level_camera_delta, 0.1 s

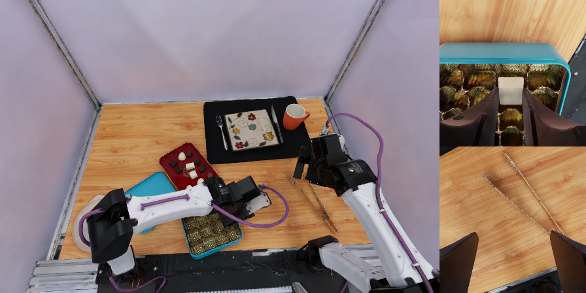R 310 690 343, 21 80 56, 95 -3 -31, 84. L 42 788 233, 30 95 11, 34 0 -94, 26. Camera 874, 1 83 55, 100 -1 0

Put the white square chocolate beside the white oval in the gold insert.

R500500500 L500501500500500500487
